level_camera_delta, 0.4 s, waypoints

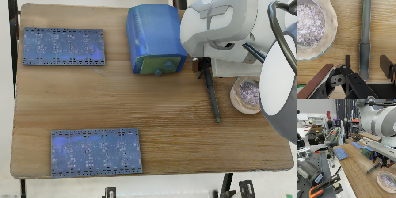R 293 834 523, 1 100 -2, -99 1 -15, 53. Camera 859, 15 87 46, 99 -17 0

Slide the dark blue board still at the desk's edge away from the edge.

R477421463496500500537
